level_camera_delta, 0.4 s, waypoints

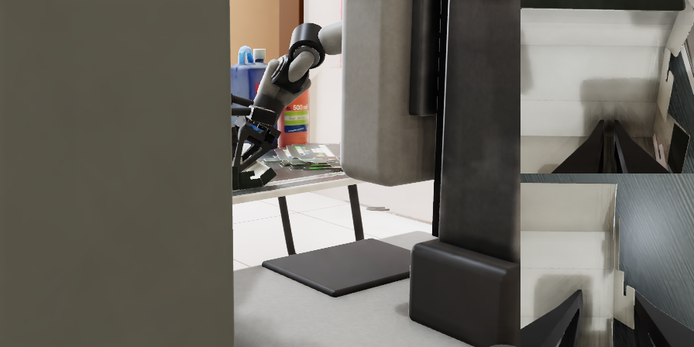R -43 229 1327, -48 87 -11, -23 0 97, 39. L -65 232 1201, 18 98 6, 23 2 -97, 8. Camera 247, 0 18 98, 100 0 0

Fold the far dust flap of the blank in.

R500496501508501509461 L500504498500500500499
